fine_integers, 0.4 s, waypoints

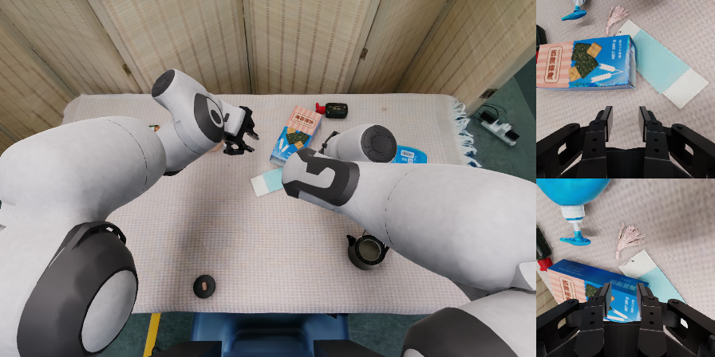R 580 -172 125, 40 14 -91, -88 35 -33, 29. L 637 30 127, 9 -47 -88, -88 37 -30, 29. Camera 196 -33 857, 41 2 -91, -1 -100 -2
58033,-17209,12533,-15814,22084,-1686,2943,63739,2987,12667,15153,-24534,6944,2935

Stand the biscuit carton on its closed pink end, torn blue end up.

61255,-16719,9953,-15176,21937,-1882,2960,68405,140,9778,14235,-24530,8015,2981
